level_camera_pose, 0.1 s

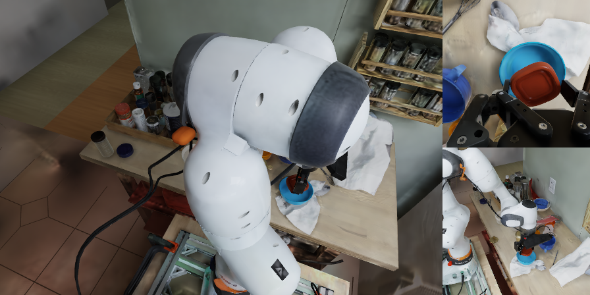R 259 770 485, -1 100 0, -35 0 -94, 77. Camera 854, 0 77 64, 100 0 0
R565693371499600500465500406077

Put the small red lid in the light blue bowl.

R565694371499600500466500406038
